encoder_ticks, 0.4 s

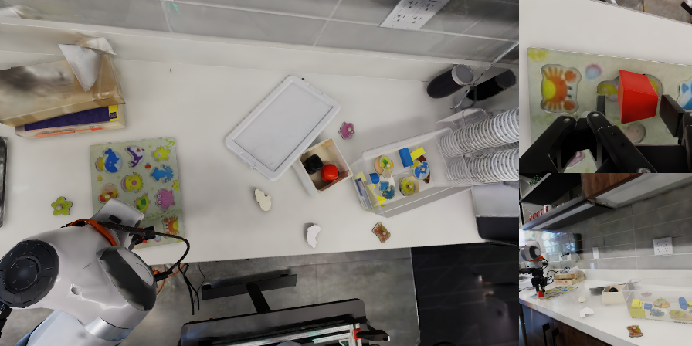R joints 56 19 -12 -123 2 141 31, 405 406 48, 1 -2 -100, -21 98 -2, 53. Camera 454 200 700, 16 -17 -97, -4 -99 17
2683,2261,1915,650,2070,3647,2404,53

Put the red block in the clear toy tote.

2676,2262,1922,647,2093,3652,2393,53
